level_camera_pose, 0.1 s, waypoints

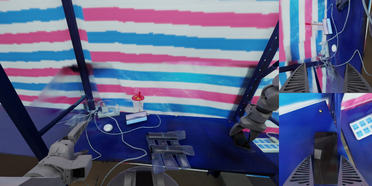R 621 557 495, 7 98 18, 91 1 -43, 86. L -235 391 348, 0 38 93, -3 93 -38, 119. Base. Camera 565, 0 45 89, 100 0 0
R655639374507598518591501457086 L441598337500538593497593462119 B500500500

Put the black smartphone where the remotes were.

R656639374509598517591500458045
